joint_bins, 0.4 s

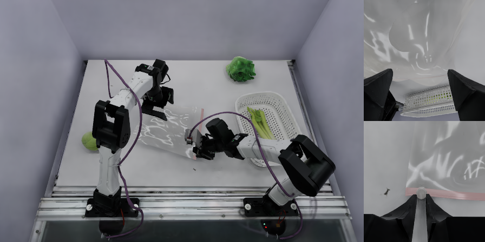R joints 43 89 39 0 -25 -30, 214 -29 38, 13 70 -71, 99 -15 4, 14. L joints -22 123 108 -70 3 -94, 393 101 102, 6 -8 -99, 95 -30 8, 83. Camera -165 38 972, 50 0 -87, 0 -100 0

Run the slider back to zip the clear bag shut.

133 123 123 130 130 133 0 128 128 127 129 128 128 255
